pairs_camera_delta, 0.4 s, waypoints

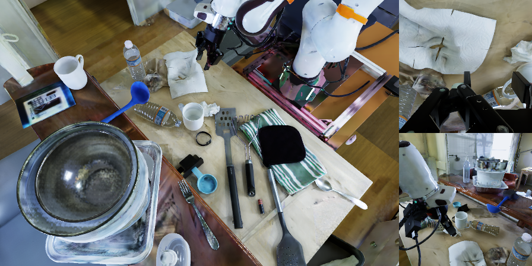R 13 -270 984, -30 59 75, 52 76 -38, 55. Camera 917, 0 -45 -89

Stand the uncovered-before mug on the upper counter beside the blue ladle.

position x=-2 y=+134 z=-62 rotation rx=+1.0 ry=-3.2 rz=-8.2 grip=-6
